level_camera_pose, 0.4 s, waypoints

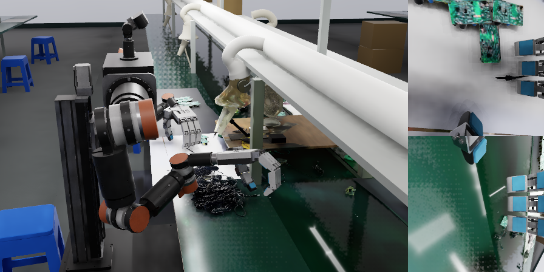R 185 679 1355, 21 94 -27, -58 34 74, 52, tips -100 -59 140, -108 -124 141, -83 -143 139, -56 -159 135. L -133 808 2153, -7 100 7, 83 10 -55, 77, tips -102 55 141, -119 147 144, -93 166 142, -59 171 138. Camera 838, 0 34 94, 100 0 0
R546670589521594473442534574052t500500500i500500500m500500500r500500500 L467702788493600507583510445077t500500500i500500500m500500500r500500500

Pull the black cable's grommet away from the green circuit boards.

R546670589521594473442534574054i500501500m500501500r500501500 L467702788493600507583510445079i500499500r500499500
